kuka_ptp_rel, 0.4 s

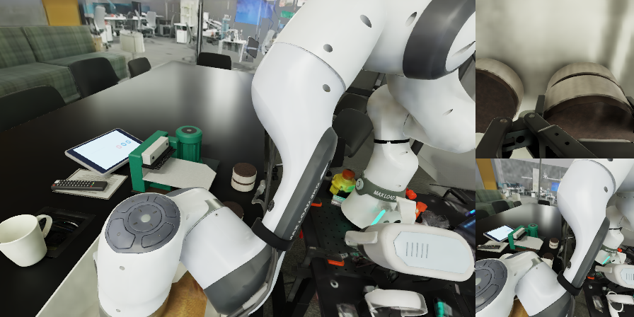R joints 33 47 2 -99 -20 152 52, 569 387 61, 16 -3 -99, 3 100 -3, 80. Camera 429 561 583, -1 -86 -52, -99 -6 13

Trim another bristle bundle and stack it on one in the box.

PTP_REL {A1 -0.11, A2 0.14, A3 0.17, A4 0.41, A5 0.05, A6 -0.79, A7 -0.23}
GRIP(39.8)
